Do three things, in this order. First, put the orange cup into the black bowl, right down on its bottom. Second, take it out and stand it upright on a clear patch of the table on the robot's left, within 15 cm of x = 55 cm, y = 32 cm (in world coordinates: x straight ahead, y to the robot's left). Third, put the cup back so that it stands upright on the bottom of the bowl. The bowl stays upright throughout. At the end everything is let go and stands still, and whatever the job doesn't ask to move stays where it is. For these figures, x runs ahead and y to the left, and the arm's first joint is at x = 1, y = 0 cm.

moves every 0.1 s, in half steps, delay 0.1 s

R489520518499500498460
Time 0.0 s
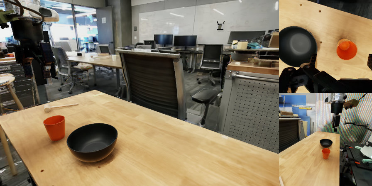C519 R420534372503600492410506543083e372425275

R475540536501500497460
R465558553502500495460
R459572560501500493464
R460578562501500493474
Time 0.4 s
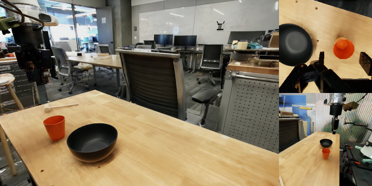C519 R416540377504600493410507543051e374425280

R464578561501500493483
R477558546499500494493
R479558545
R481562550501500493500
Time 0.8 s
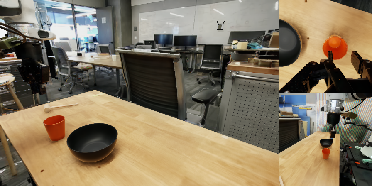C519 R411549383506600493410509542034e378425288

R478566554503500492500
R481558546
R485556535
R493550527
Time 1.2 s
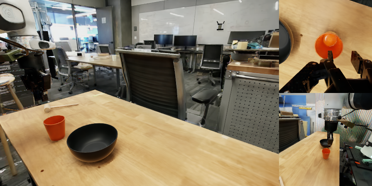C519 R408559389509599493410511541034e382427296

R497546523502502495500
R498540521
R497534517
R496526515
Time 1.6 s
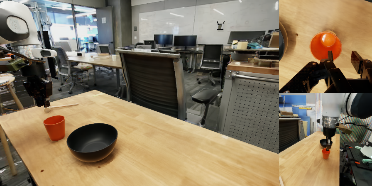C519 R408565391510599493410512541034e385428301

R498522514
R498520514
R498520514
R498520514
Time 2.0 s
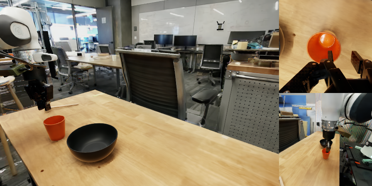C519 R407569392511599493410512541034e387429305

R499514512
R499508512
R500502509
R502500508
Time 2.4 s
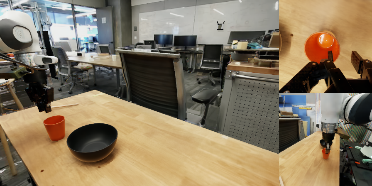C519 R407571392510599493410512541034e388430306

R502500508
R501500506
R501500506
hold
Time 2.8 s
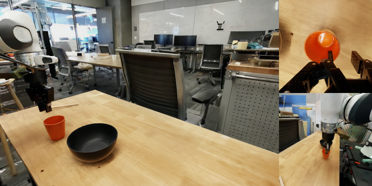C519 R407570393511599494410513542034e388430306

hold
hold
hold
hold
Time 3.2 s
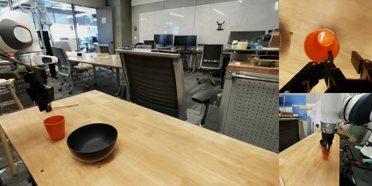C519 R407571393511599494410513542034e388430307

R503520497
R505538496
R506548495
R506550493
R506544493
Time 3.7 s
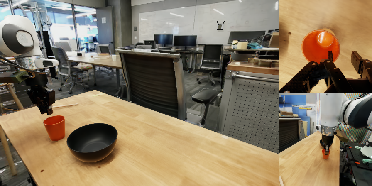C519 R407576393512599494410513542034e390432310

R506534493
R504526494
R505522496
R503520497
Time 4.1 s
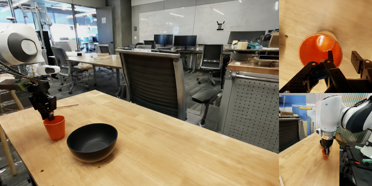C519 R408580393511599494410513542034e392433313

R503518497
R505518496
R505512496
R504506498
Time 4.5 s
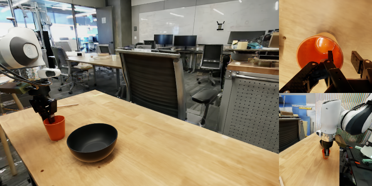C519 R408583393511599494410513542034e394435315

R504502498
hold
hold
hold
hold
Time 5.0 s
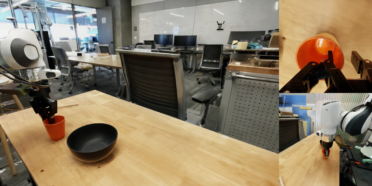C519 R408584392511599494410513542034e394435315

hold
hold
hold
hold
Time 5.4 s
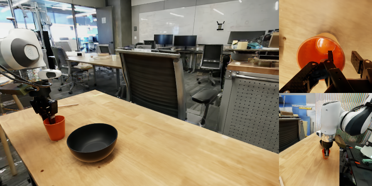C519 R409584392511599494410513542034e394435315

R500498500499500498466
R499498498499500498466
R499498498499500498469
R499498498500500500479
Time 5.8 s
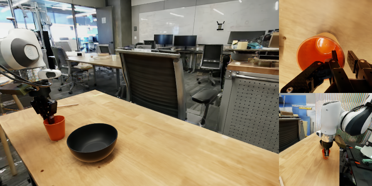C519 R408584393512599494410513542012e394435315

R501498497500500500488
R501498497500500500495
R501498497500500500495
R501498497500500500495
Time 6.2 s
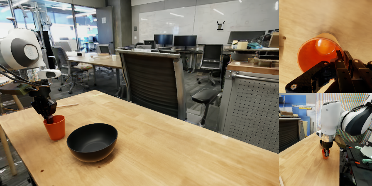C519 R408584393512599494410513542006e393434314

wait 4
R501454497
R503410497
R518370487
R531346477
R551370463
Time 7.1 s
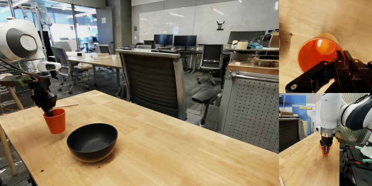C519 R411571393512599494411513544006e389431307

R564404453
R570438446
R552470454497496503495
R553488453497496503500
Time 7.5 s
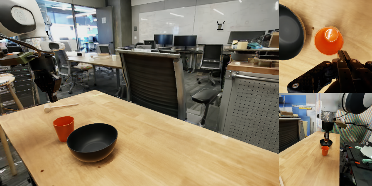C519 R422557388514599495411515544000e384427297

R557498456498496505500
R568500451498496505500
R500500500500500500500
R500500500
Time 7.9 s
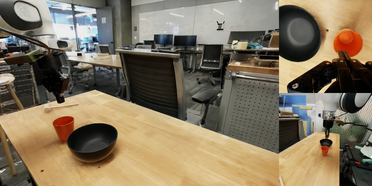C519 R432557382514599494412515544000e385427294

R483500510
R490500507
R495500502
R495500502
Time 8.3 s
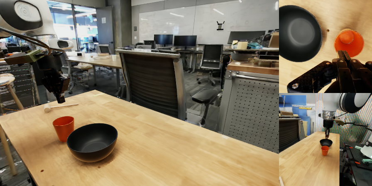C519 R430557383514599494411515544000e384427294

R473514517500498500534
R452528531501498502534
R440538541501498502530
R450538536499498503521
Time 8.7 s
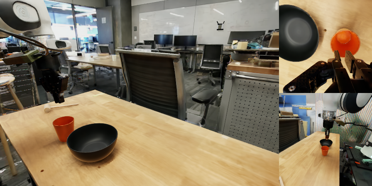C519 R426557385514599494411515543017e384427295

R461546531499498503512
R476548529
R482548528
R484544527
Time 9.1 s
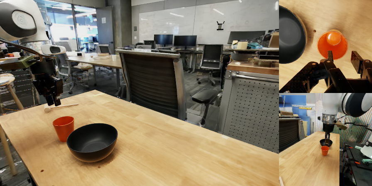C519 R420562387514599494411515542034e385427298

R486538526
R487532526499498503500
R487530526
R488528523
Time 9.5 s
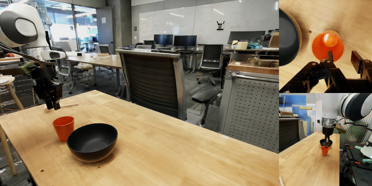C519 R418567389513599494410514542034e387429302

R488528523
R488526523
R491522519
R493518519
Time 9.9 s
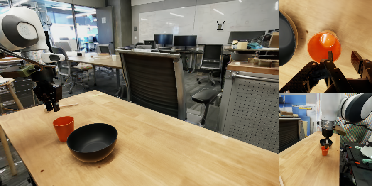C519 R417569390513599494410514542034e388429304

R497514517
R499512516
R499512516
R498512514
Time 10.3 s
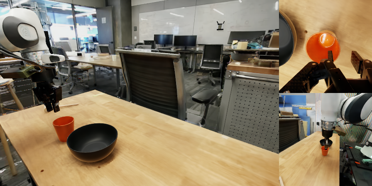C519 R417569390513599494410514542034e389430305

R497512512
R498508510
R499504507
hold
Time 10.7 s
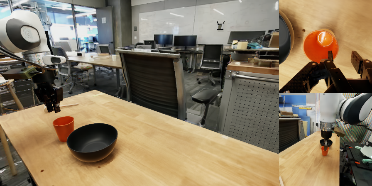C519 R416571392512599494410514542034e390430306

hold
R501498497
R500498496
R500498496
R500498496
R500498496
R500498496
R500498496
R500498496
R503518492
R505534491
